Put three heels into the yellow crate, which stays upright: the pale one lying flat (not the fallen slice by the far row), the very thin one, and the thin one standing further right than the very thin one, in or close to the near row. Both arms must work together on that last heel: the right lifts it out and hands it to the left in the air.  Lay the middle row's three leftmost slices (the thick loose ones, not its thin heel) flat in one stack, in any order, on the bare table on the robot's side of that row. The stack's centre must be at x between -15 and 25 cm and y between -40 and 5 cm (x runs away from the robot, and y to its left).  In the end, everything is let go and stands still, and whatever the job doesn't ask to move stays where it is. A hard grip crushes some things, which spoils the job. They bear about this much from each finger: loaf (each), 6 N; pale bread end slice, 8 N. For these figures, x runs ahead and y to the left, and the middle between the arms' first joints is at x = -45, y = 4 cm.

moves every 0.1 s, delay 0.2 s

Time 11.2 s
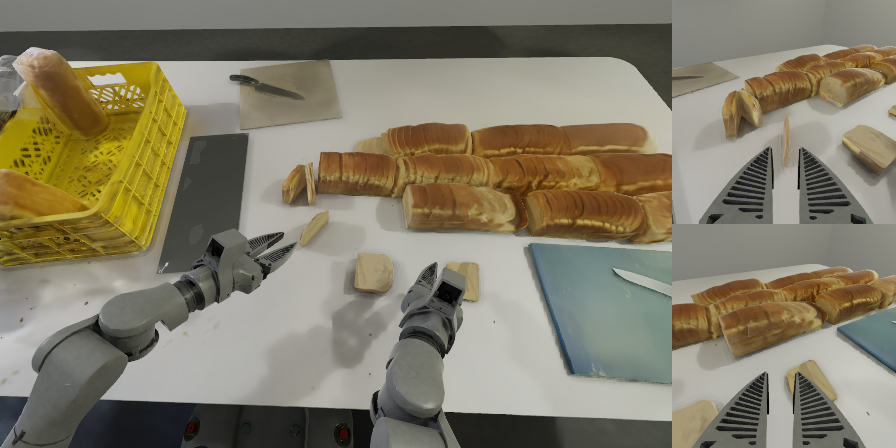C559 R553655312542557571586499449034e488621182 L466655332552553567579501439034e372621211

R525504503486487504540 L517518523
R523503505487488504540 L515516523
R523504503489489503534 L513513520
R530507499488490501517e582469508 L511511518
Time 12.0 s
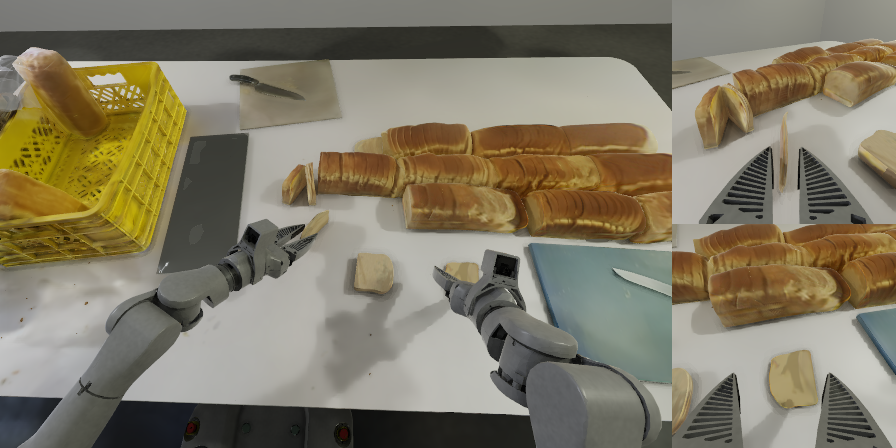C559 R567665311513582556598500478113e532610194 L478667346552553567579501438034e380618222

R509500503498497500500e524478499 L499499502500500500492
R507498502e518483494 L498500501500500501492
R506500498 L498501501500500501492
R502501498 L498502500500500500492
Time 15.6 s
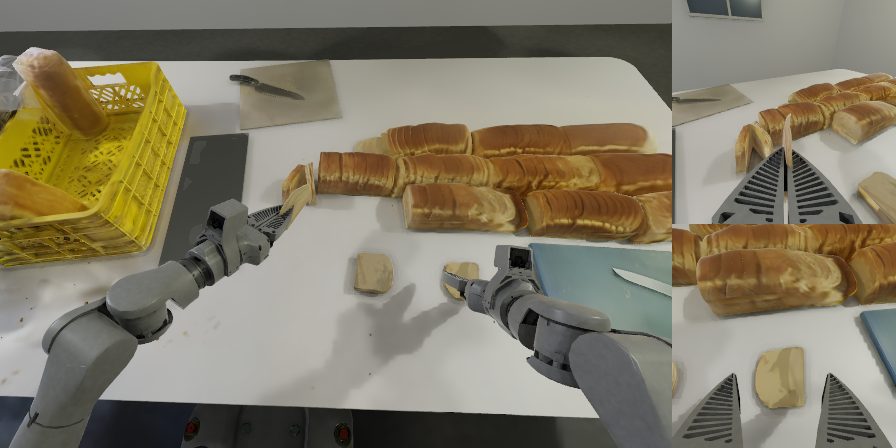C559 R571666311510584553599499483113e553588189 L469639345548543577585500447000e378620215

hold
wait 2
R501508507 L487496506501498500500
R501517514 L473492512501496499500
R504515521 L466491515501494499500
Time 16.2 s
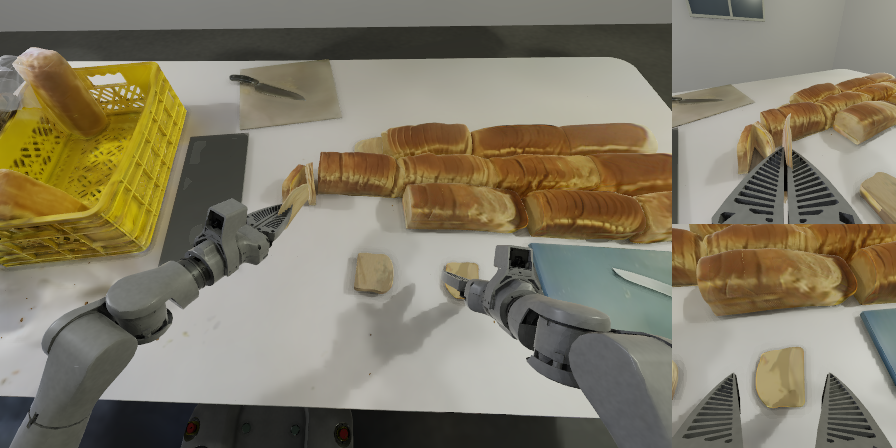C559 R571669311509585551599499483113e552588190 L467639346547542578585501448000e378620215

R506509522 L469492513501495500500
R505507519 L470492512501495500500
R504505516 L474493511501496500500
R502503511 L474493512501496499500
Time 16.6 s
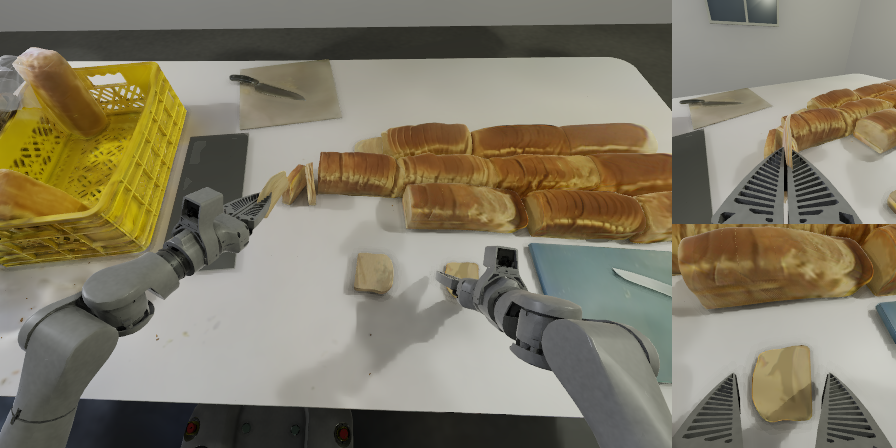C559 R572676316510585551599499483113e552590195 L453635353540540582589502455000e376621214

R501503508 L471492514501495499500
R501504505 L476492511501496499500
R501501504 L476491511501496499500
R501498503 L472491513501495499500
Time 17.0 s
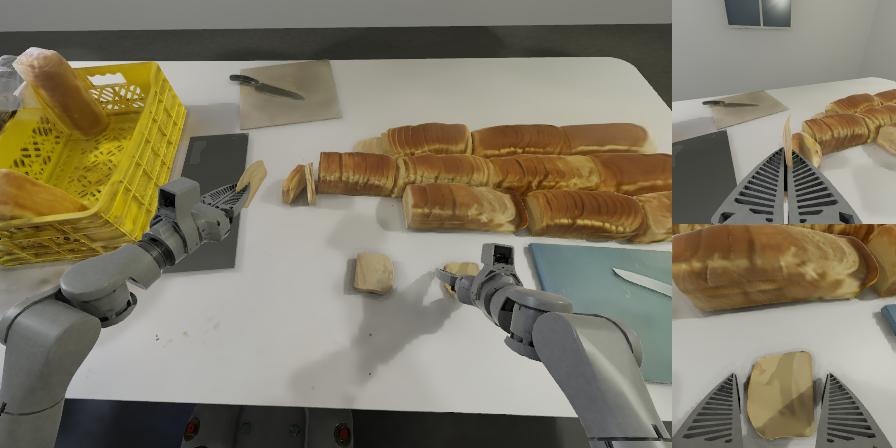C559 R572679318510585552599499483113e551591197 L442632358535539585592502462000e374620215

R500498503500500500495 L470490515501495499500
R500498503500500500495 L470490515501495499500
R500499502500500500494 L472490514501495499500
R500500500500500500494 L472490513501495499500
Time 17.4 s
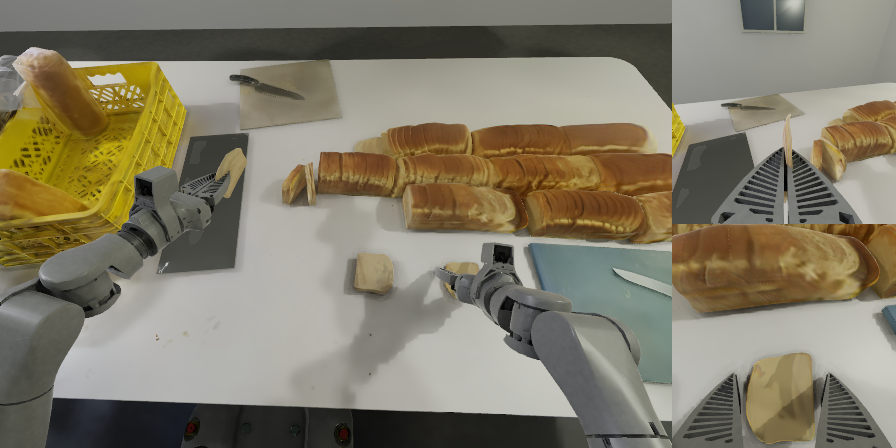C559 R572678319510585552598499483109e551591197 L429628364528537588595502469000e373620216

R500500500500500500494 L471490514501495499500
R501500500500500500494 L470491515501495500500
R501499500500500500494 L470491515501495500500
R500499500500500500494 L469491515501495499500
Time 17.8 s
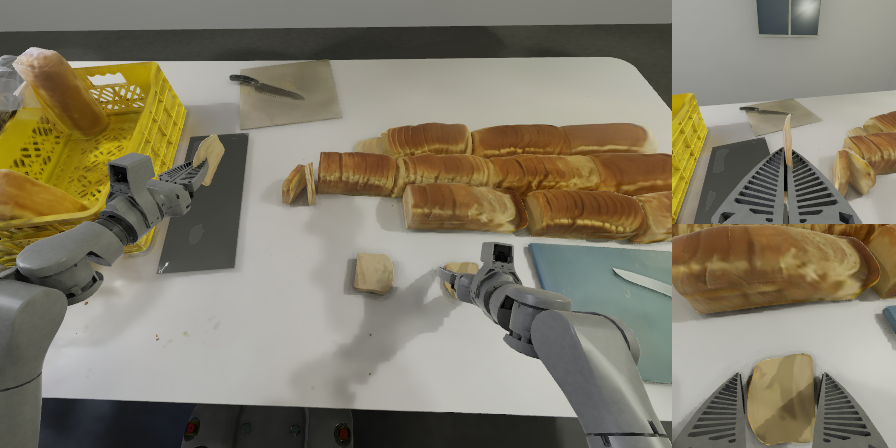C559 R572678319510585552598499483100e551591198 L417624370521535591597502476000e372620218

R500500500500500500494 L469491515501495499500
R500500500500500500494 L470491515501495499500
R500500500500500500494 L470490516502495499500
R499500500500500500494 L469490516502495499500
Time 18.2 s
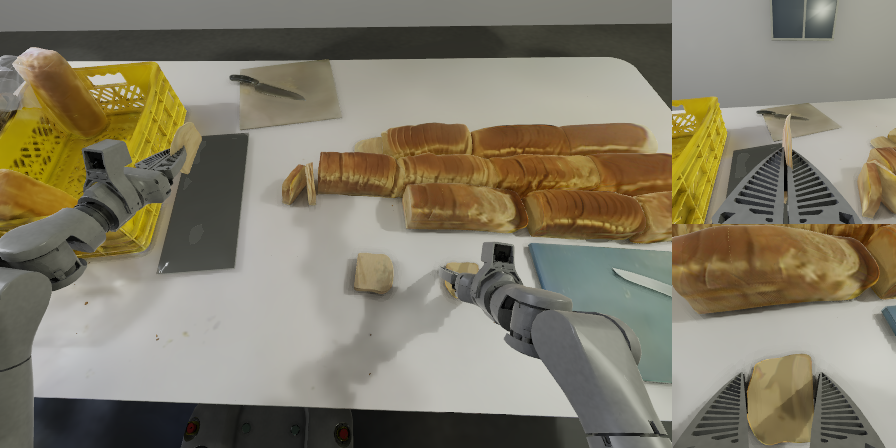C559 R572678319510585552598499482090e551591198 L404621376514534593599502484000e370619221

R499499500500500500494 L470489516502495499500
R499500499500500500494 L469488516502495499500
R499500500500500500494 L470487516502495499500
R500500500500500500494 L472489515501495500500
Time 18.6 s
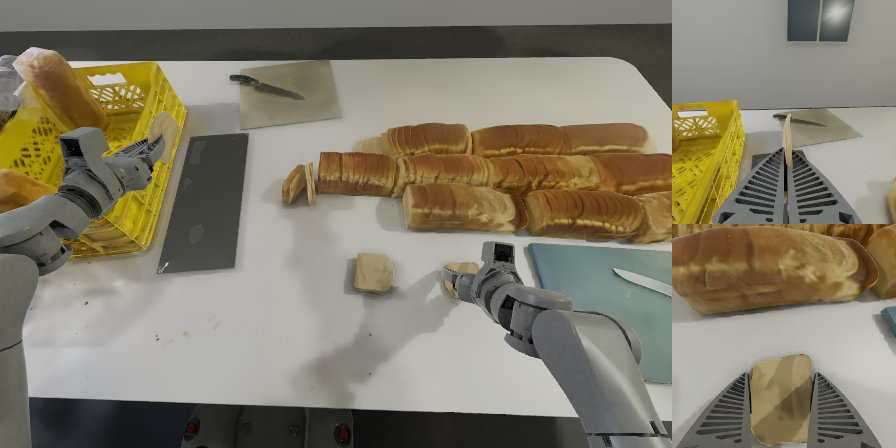C559 R572678319510585552598499483081e551591198 L391618382507532594600501492000e369617225

R500500500500500500494 L474490514501496500500
R500500500500500500494 L474492512500496499500
R500500500500500500494 L474494511500497499500
R500500500500500500494 L473495511499497499500
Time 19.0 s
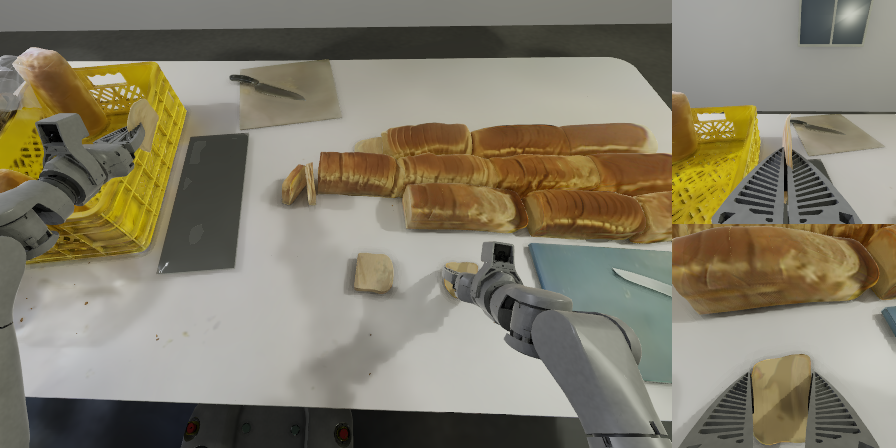C559 R572678319510585552598499483076e551591198 L379614388501531595600501499000e368615229

R501500500500500500495 L470496511498497499500
R501499500500500500507 L469497511497498499500
R500500500 L468498510496498499500
L467498510496498500500
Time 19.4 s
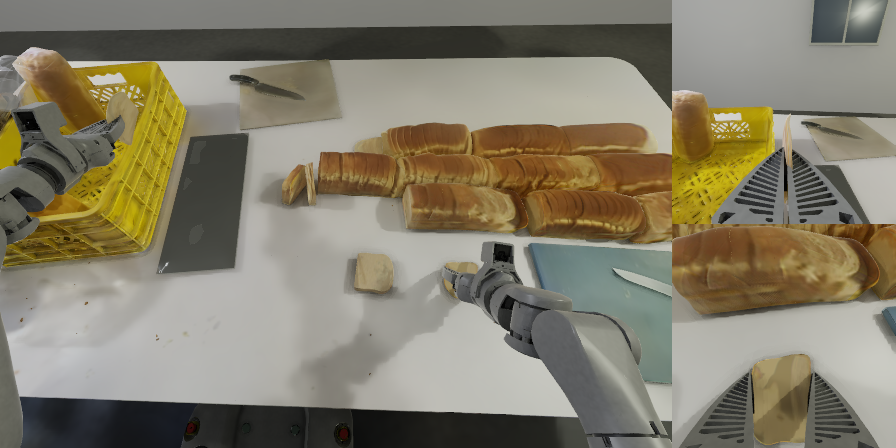C559 R572678319510585552598499483075e551591198 L366613392496533594600501504000e364612234

L467499510496498499500
L466501509496498499500
L470507509495498499500
L473512509494498499500
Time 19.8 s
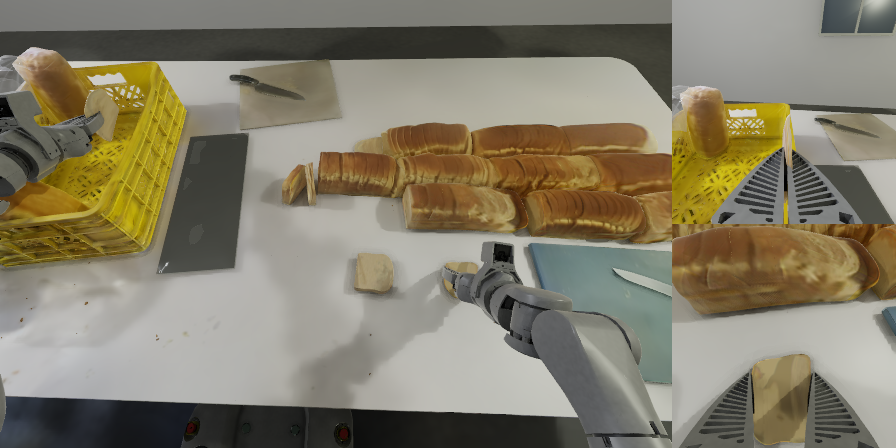C559 R572678319510585552598499483075e551591198 L352613396492539592600501508000e359607240

L479520508493499499500
L484525508493500498500
L490531507493500498500
L494533506493500498500
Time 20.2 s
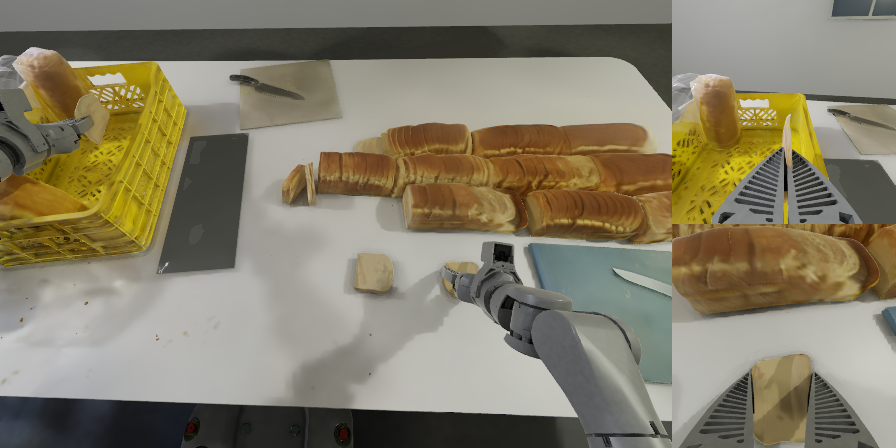C559 R572678319510585552598499483075e551591198 L343622399491547588600501510000e355602245

L497533506493501498500
L498533507493501499500
L498533507493500499500
L498533507493500499500
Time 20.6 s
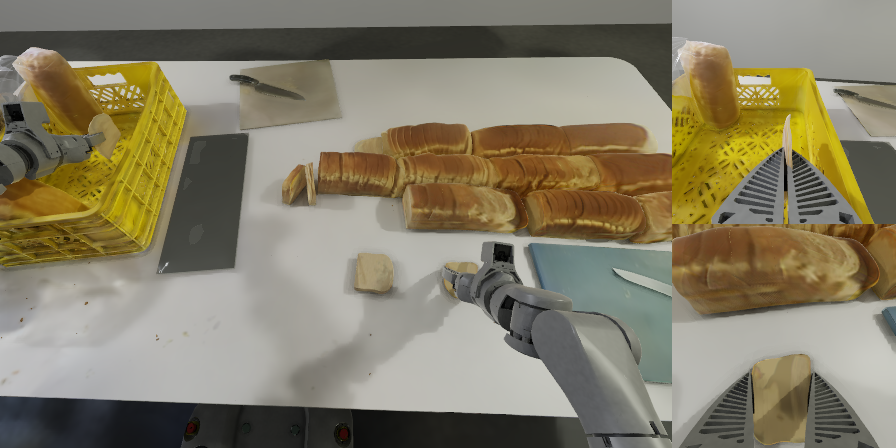C559 R572678319510585552598499483075e551591198 L340637401491557582600501510000e353598250

L497531506494500499500
L497517505497500499500
L497514504497500500500
L498516504497500500500
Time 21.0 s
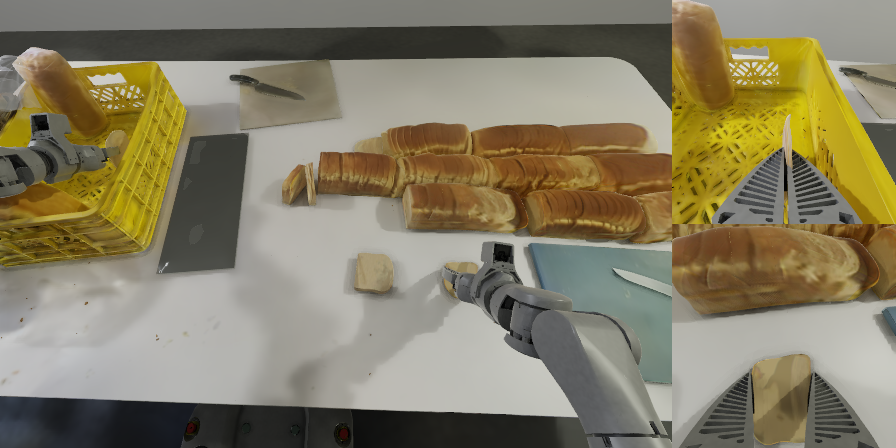C559 R572678319510585552598499483075e551591198 L340649402492564576600500510000e353592255

L498516504497500499500
L498512504
L498508504499501500500
L499504502
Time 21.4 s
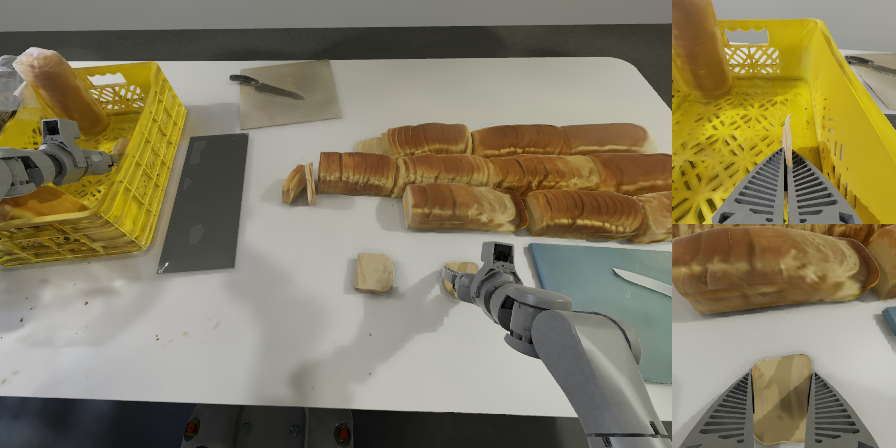C559 R572678319510585552598499483075e551591198 L339656403492567574599500510000e352589258

L499502502
L500504502
L500505502
L500504502
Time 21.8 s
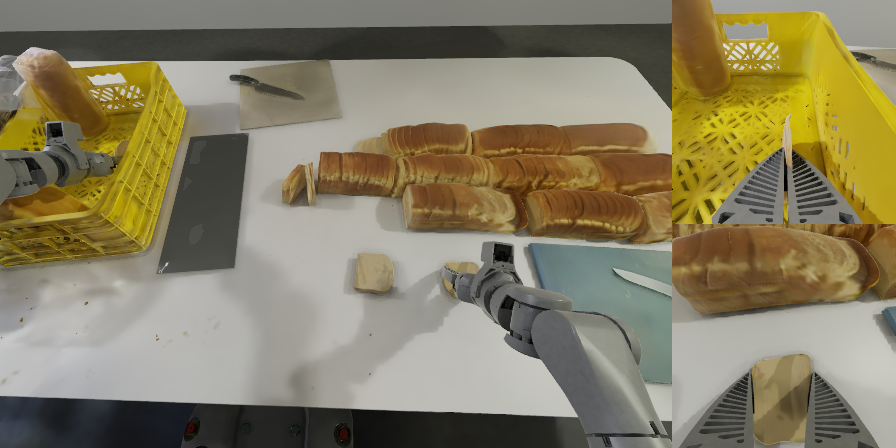C559 R572678319510585552598499483075e551591198 L339659404493568573600501509000e352587259

L500504502499500500500
L500504501
L500501502
L500500502501500500534
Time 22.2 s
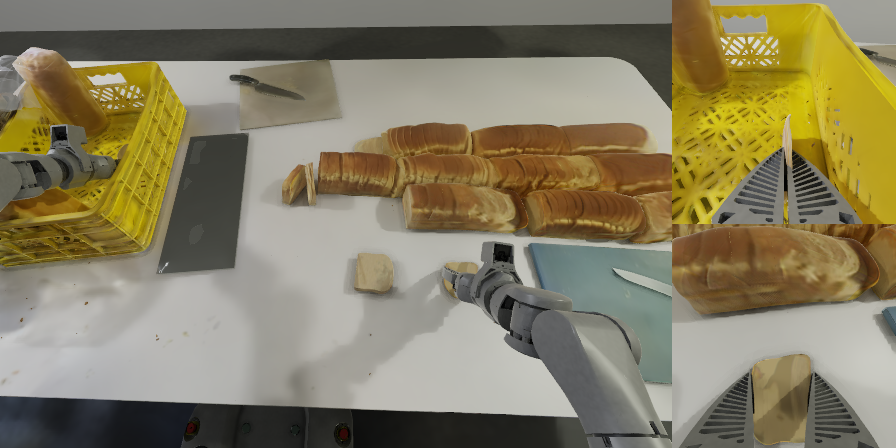C559 R572678319510585552598499483075e551591198 L339661404493569572600501509000e352586260

L499500501500500500534
L499500501500500500520
hold
hold
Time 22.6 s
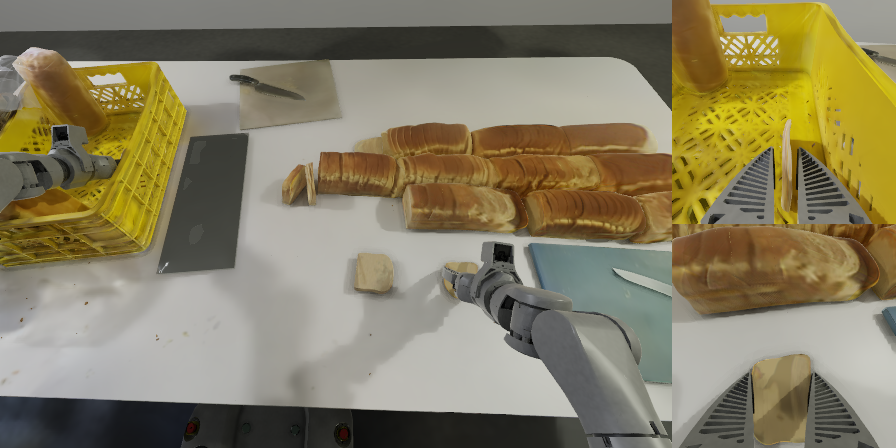C559 R572678319510585552598499483075e551591198 L339662404493569572600501509031e352585260

hold
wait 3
R495485501501500501500 L502487490
R489469501501500503500 L503473481
R482464502502499505500 L505471475501500499500
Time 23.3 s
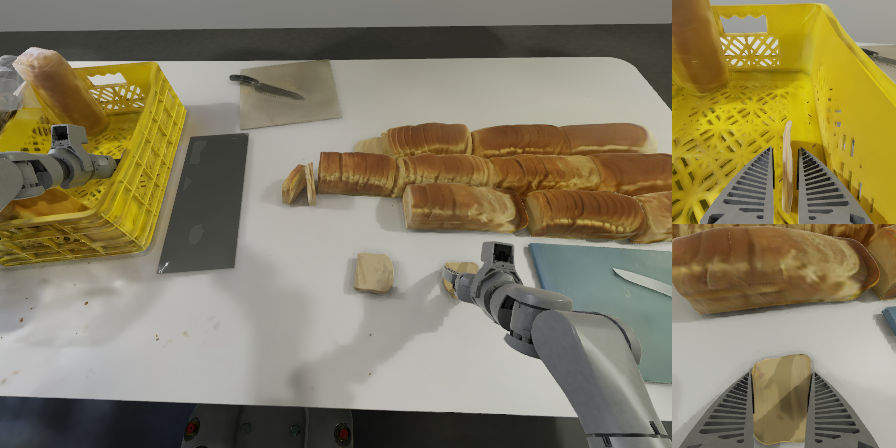C559 R572676320509584553598500482075e551590197 L339658404492568573600501509031e352587258

R478468501502499506500 L507472474502501499500
R473473503503499508500 L507472475504502499500
R469475505504499510500 L507471476505503499500
R467480506504500511500 L507472477506503500500
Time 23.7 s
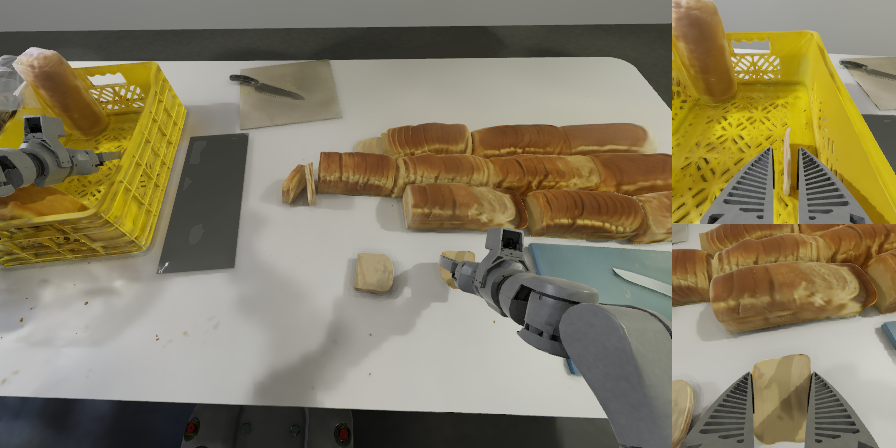C559 R564662322502583556598509483075e552589196 L340644395493565576600501508031e351596249

R466483508504500511500 L508472479508503500500
R466486510505500512500 L509473480509504500500
R465486512506500512500 L509474480509505500500
R464487514506500512500 L511474479510505500500
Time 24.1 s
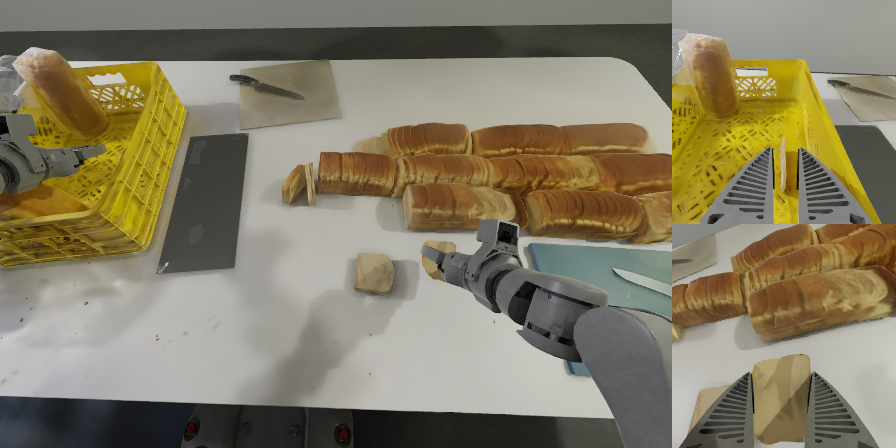C559 R551656324490579561596525484075e550591195 L342631388496555583600501504031e349604239

R464487515507500512500 L514474479510505500500
R463487515507500512500 L520479477508506500520
R462488514506500512500 L524483476507507500520
R463487514506500512500 L528490476505508499511
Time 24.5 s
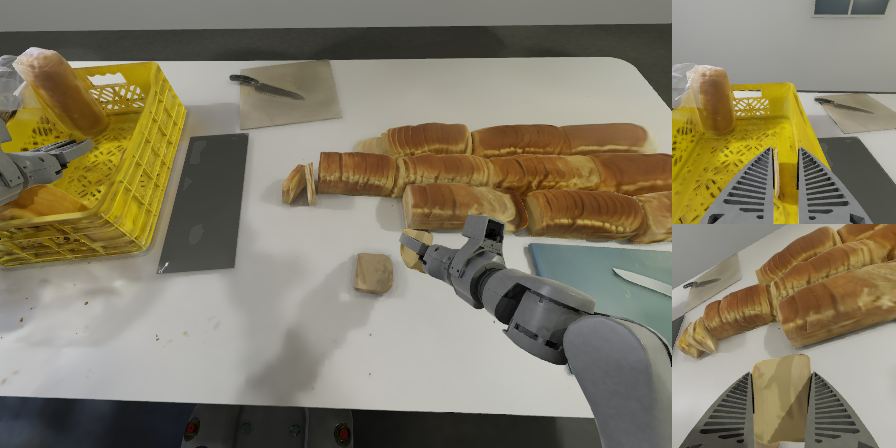C559 R537652329478571567590541487075e547596195 L347619380502544590600501497040e348610227

R464486515506500513500 L530495476504508499500
R463487515506500513500 L531498476503508499500
R465486515506501512500 L532500476502508499500
R465486514506501512500 L532500477502508499500
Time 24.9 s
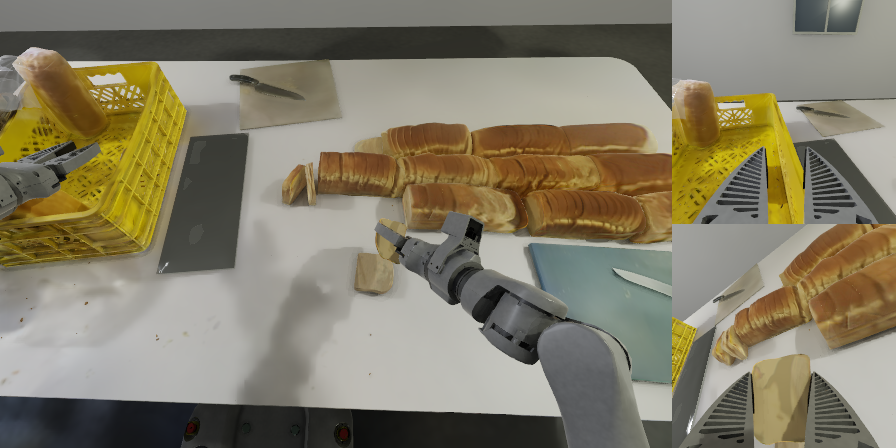C559 R523649334467561572582556491075e542601195 L358616371512537592599501486050e347614216

R463486514507500513500 L532500477502508499500
R464486515507500513500 L533500477502508499500
R467487515506501512500 L534500477502507499500
R468487515506501511500 L534500477502508499500
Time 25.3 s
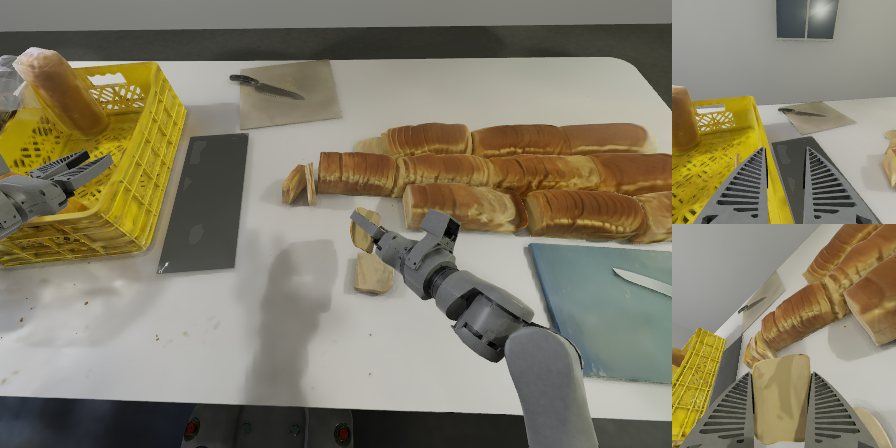C559 R508645339457549576571570496075e536607195 L369615362522534591597501476050e347615207

R468487515506501511500 L536501479501507499500
R468487515506501512500 L536502482501506499500
R468487515506501512500 L537503487501505499500
R469488514506501512500 L535504491501504499500
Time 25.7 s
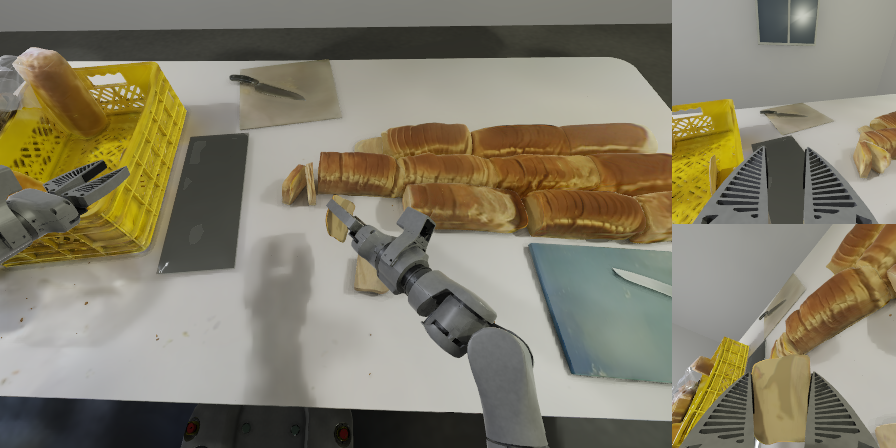C559 R495641344451535580559580501075e529612196 L383615354531532589594501467050e349617201

R469487514506501511500 L534504497
R469488515506501511500 L533505500
R468487515507501512500e470511509 L526504502
R468487515506501512500e469510510 L518502503e504501504
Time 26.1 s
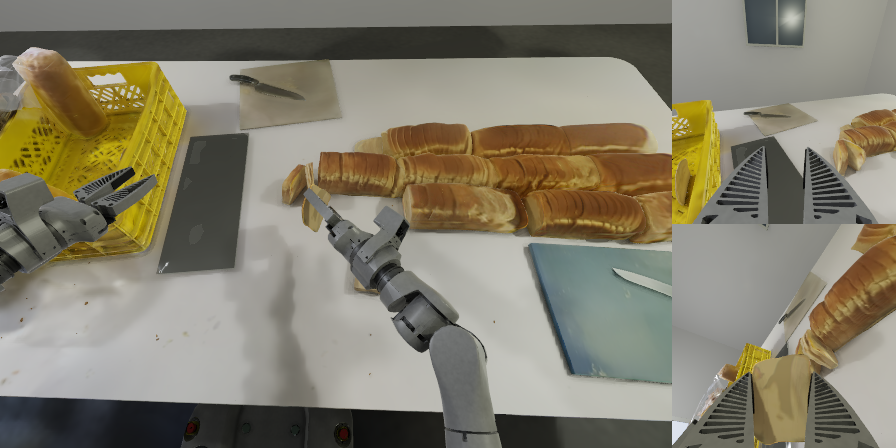C559 R481638349446521582546588507075e520616198 L398617351535531588593500463050e352618199

R467487514506501512500 L514501503e503501504
R468486515506501512500 L509501501
R469487515506501512500 L503500501
R469487515506501511500
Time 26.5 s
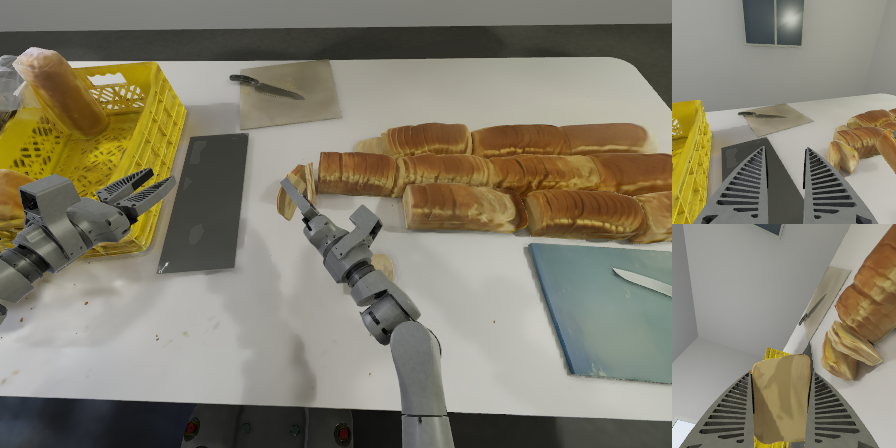C559 R467634354445505583531594514075e509620202 L405618352535531588593500463050e354619200

R469488514505500509500
R468488514504500508500
R468488514504500507500
R467489514503500505500
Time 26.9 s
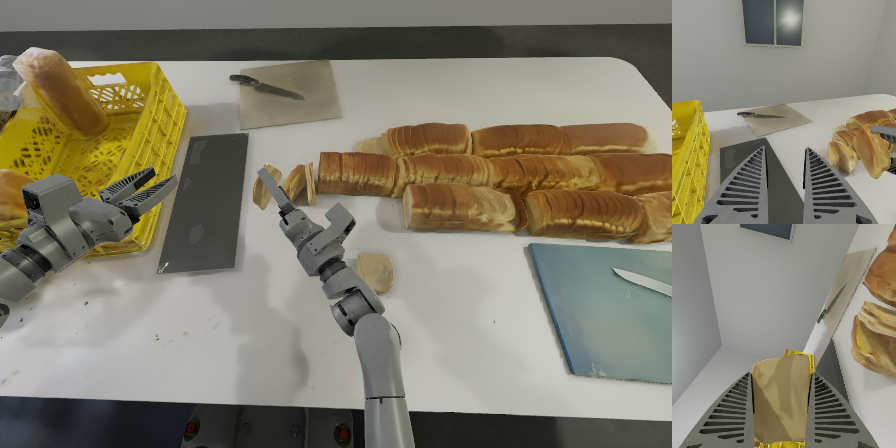C559 R454631359444493583518596521075e499621207 L405618352535531588593500463050e354619201

R467490513502499504500
R469490512502499503500
R469490512
R468490512501499500500
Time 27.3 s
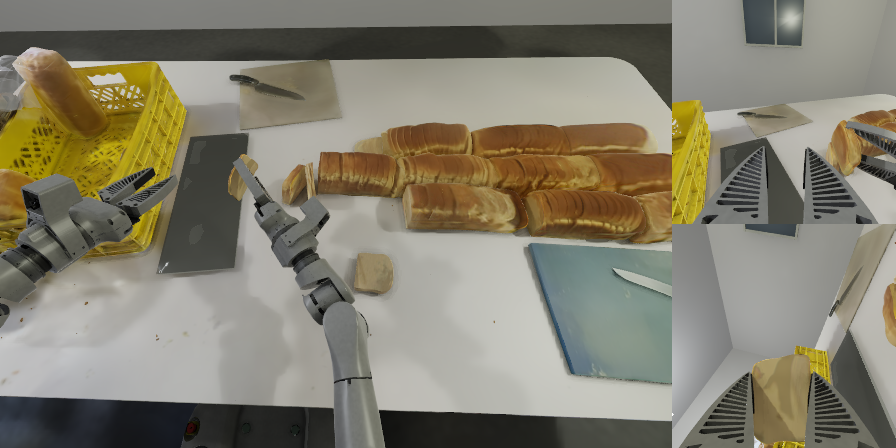C559 R440629364443488582512597523075e491620213 L404618352535531589593500464050e355619201

R466491512
R469492512501499500500e478493515
R473492510
R479492508
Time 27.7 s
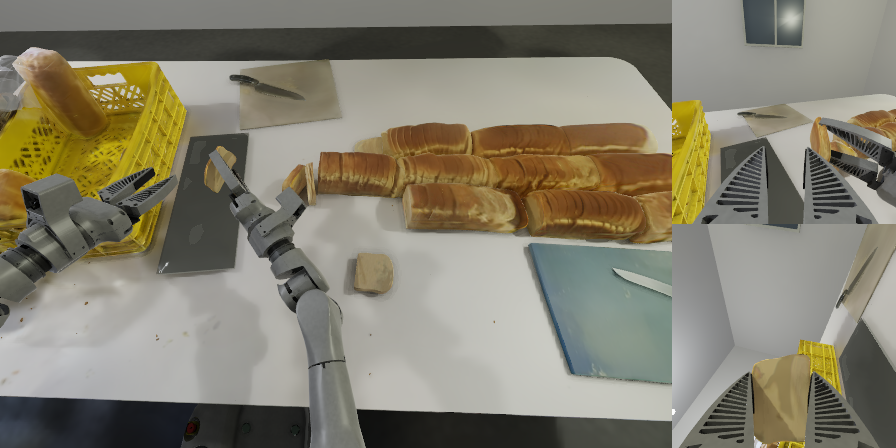C559 R427627368442487581512596524075e485619217 L404618352535531589593500464050e355619201

R482494506501499500500
R487495506
R490495506
R494496504
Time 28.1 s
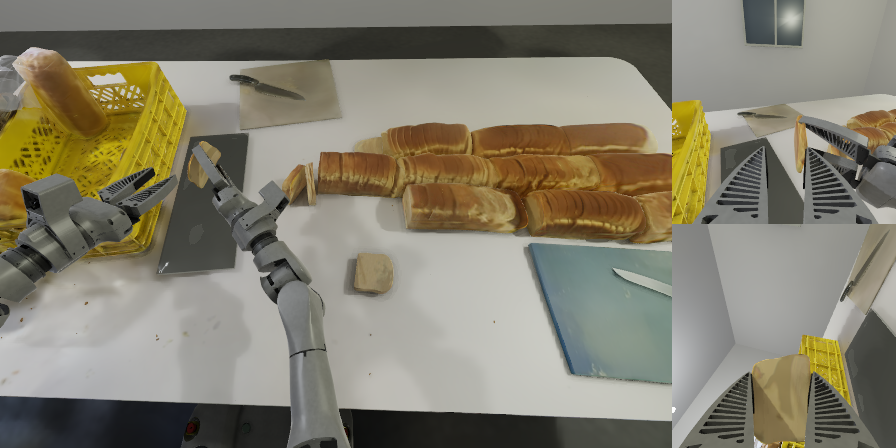C559 R420626370441487580511596524075e480617221 L404618352535531589593500464050e355619201

R495496503
R495496503
R495497503501499500500
R495497503
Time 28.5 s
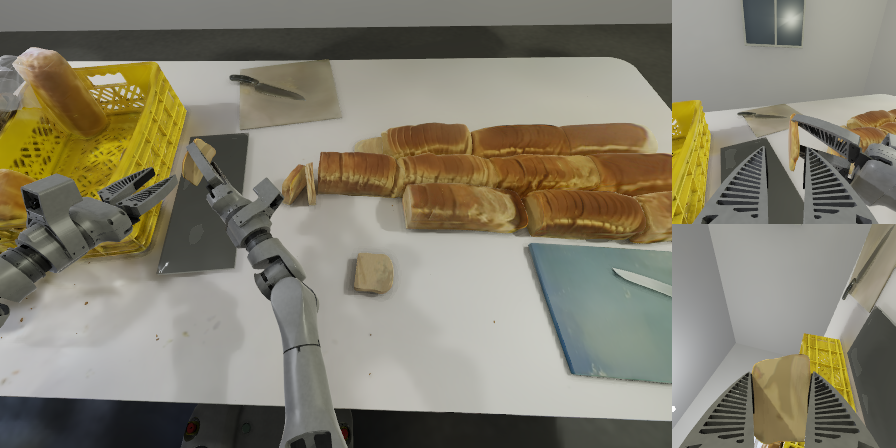C559 R417625371441487580511596524075e479616222 L404618352535531589593500464050e355619201

R495496503
R493497502
R495497502
R499497502
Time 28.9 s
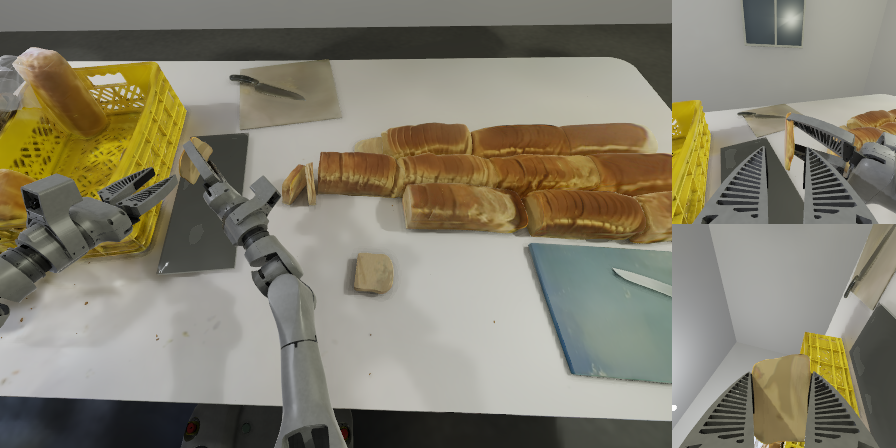C559 R415625372440487579511596524075e478615224 L404618352535531589593500464050e355619201

R501497501
R501498501
R501498501
R501498501
R501498501
R501498501
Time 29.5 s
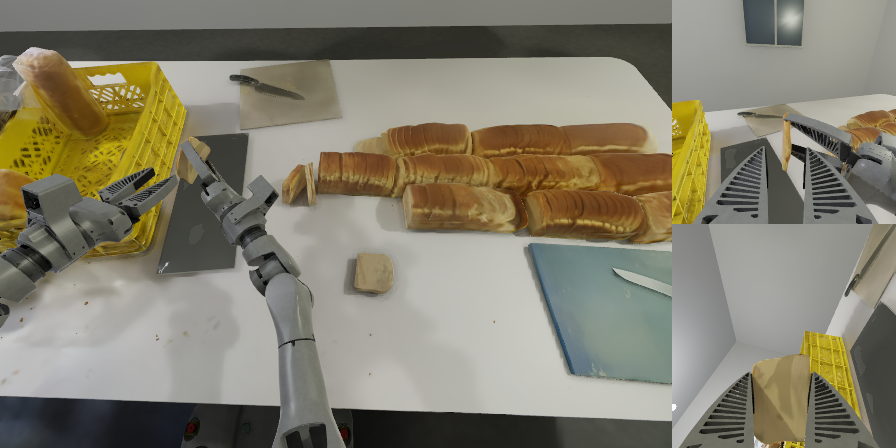C559 R414625372440487579511596525075e478615224 L404618352535531589593500464050e355619202

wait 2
L505505513
L510510524
L511509527
L509506523
L504502513
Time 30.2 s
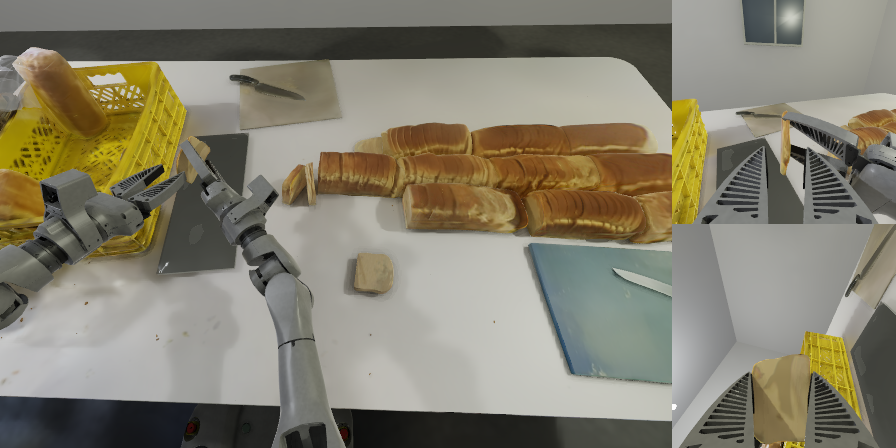C559 R414624372440486579511596525075e477615224 L408621359535531588593500463050e356619206

L503501510
L504503511
L504503512
L503502510
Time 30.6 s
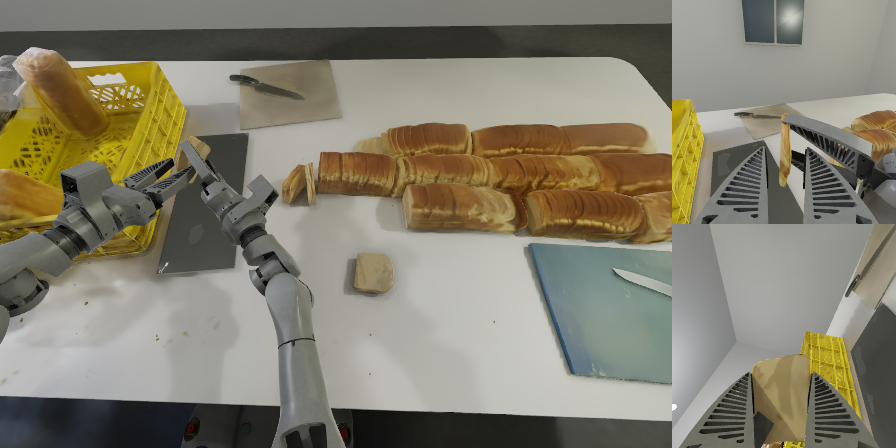C559 R414624372440486579511596525075e477615224 L410623364535531588593500464050e358619211

L502501508
L502501506
L502501506
L502502506
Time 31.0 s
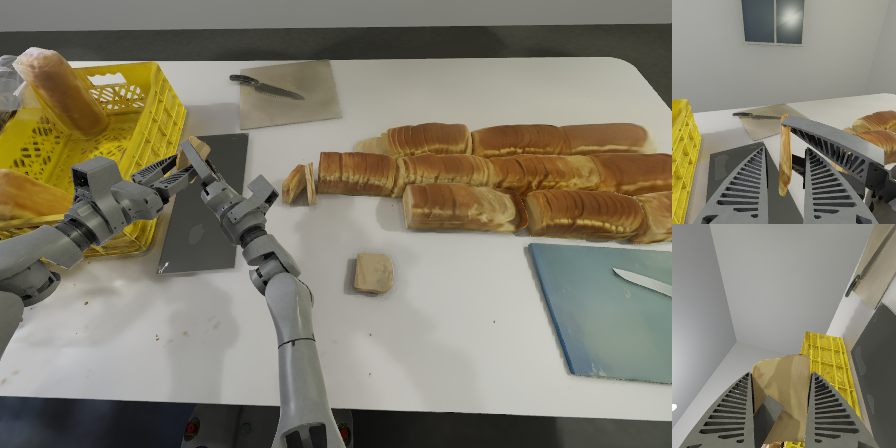C559 R414624372440486579511596525075e477615224 L411624367535531589593500464050e358618214

L502501506
L501501505
L501500502500501501493
L500500501500501501493
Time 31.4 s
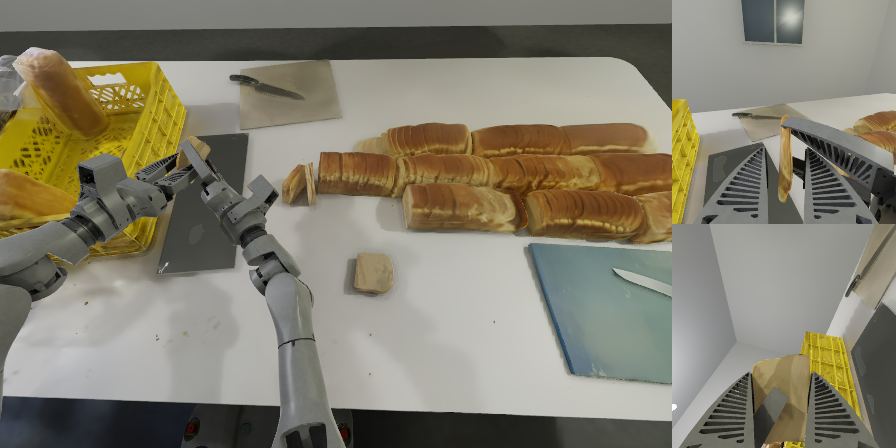C559 R414624372440486579511596525075e477615224 L412624369535531589593500464050e359618215

L500500500500500500487
L501501499500500500487
L501501499500500500487
L500501499500500500487
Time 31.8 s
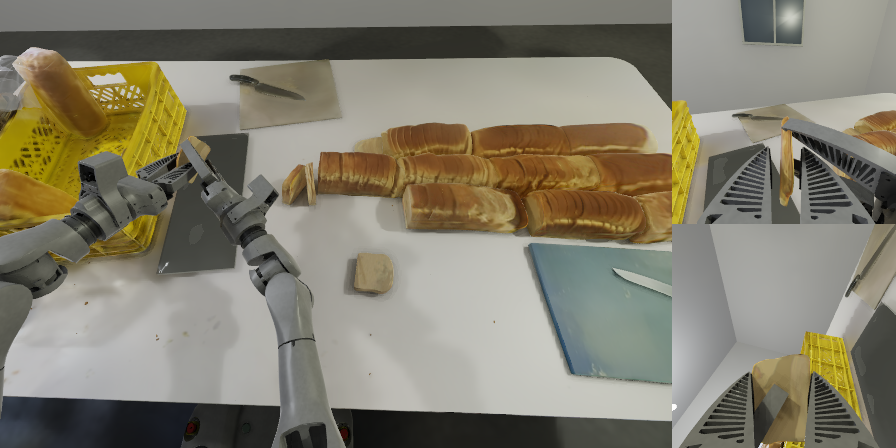C559 R414624372440486579511596525075e477615224 L412624370535531589593501463032e359618216

L500500499500500500487
L500500500500500500487
L500500500500500500490
L500500500500500500493
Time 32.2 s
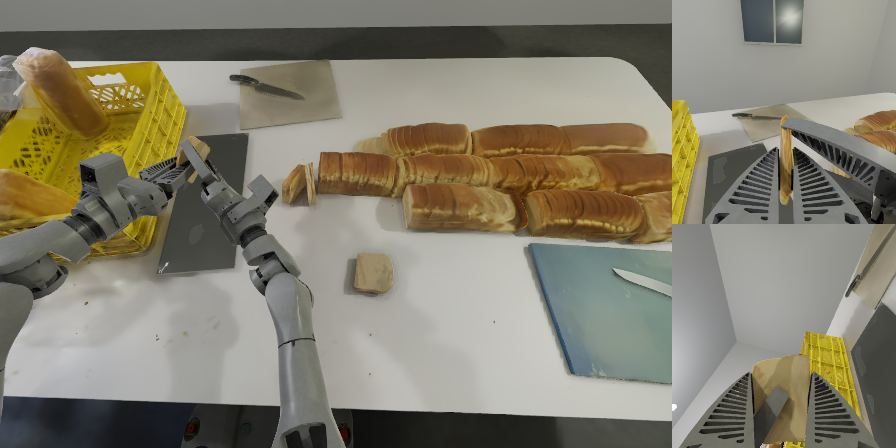C559 R415624372440486579511596525075e477615224 L412624370535531589593501463011e359618216

L500500500500500500494
L501501499500500500495
L501501499
hold
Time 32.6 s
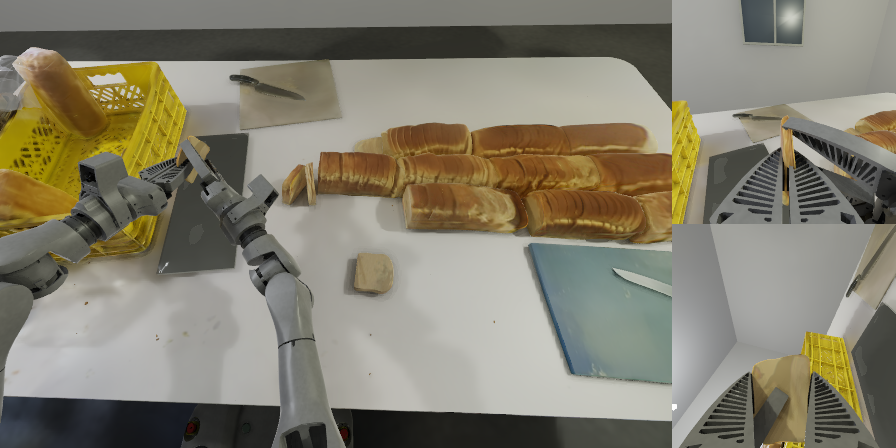C559 R414624372440486579511596525075e477615224 L412624370534531589593501464004e359618216

hold
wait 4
R501501498499500500537 L501501499500501500505
R502501497499500500537
R509503487499500500522
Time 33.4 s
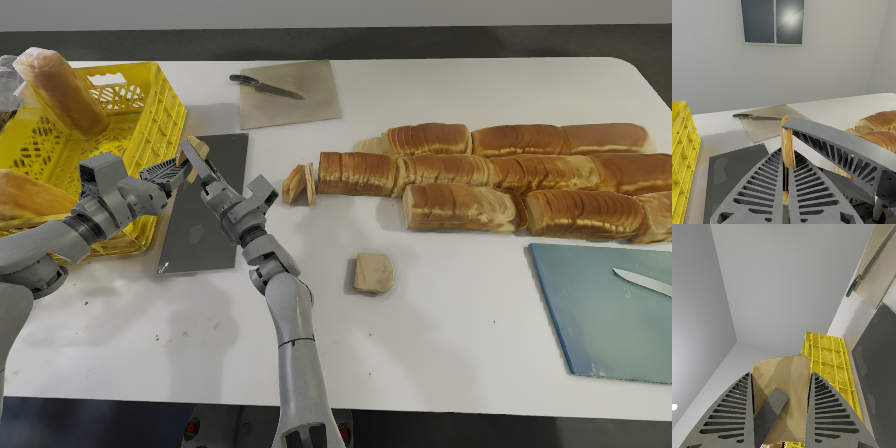C559 R415623372440486579511596526089e478616223 L412624370534531589593501463003e359618216

R516506478
R522508473499500499500 L488496507500497499500
R525510471498500497500 L475491514500495499500
R528510472497500493500 L468489518500494500500
